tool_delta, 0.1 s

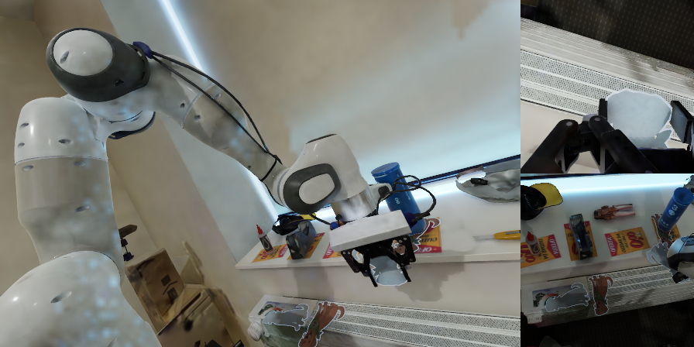R 141 355 455, 1 100 1, -91 0 42, 61. Camera 400, -2 4 100, 89 45 0

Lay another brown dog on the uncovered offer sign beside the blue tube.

R435534483500501496460
